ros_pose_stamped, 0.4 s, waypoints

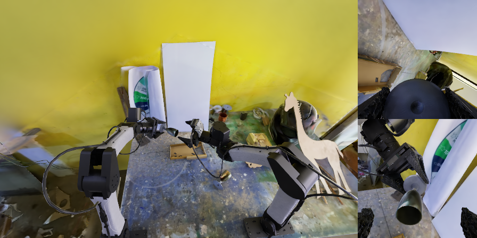R 402 15 229, 52 85 -9, 84 -49 22, 93. L 479 126 173, 38 -76 -52, 53 -29 80, 60. Camera -59 71 810, 68 -5 -73, -9 -100 -2
right_pose: {position: {x: 0.4023, y: 0.0145, z: 0.2293}, orientation: {x: -0.600, y: -0.430, z: -0.621, w: 0.264}}
right_gripper: {position: 0.0928}
left_pose: {position: {x: 0.4791, y: 0.1262, z: 0.1729}, orientation: {x: 0.802, y: 0.346, z: 0.029, w: 0.487}}
left_gripper: {position: 0.0597}

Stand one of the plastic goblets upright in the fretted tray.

right_pose: {position: {x: 0.4032, y: 0.0144, z: 0.2309}, orientation: {x: -0.599, y: -0.429, z: -0.623, w: 0.262}}
right_gripper: {position: 0.0940}
left_pose: {position: {x: 0.4725, y: 0.1119, z: 0.1880}, orientation: {x: 0.728, y: 0.388, z: -0.104, w: 0.555}}
left_gripper: {position: 0.0536}
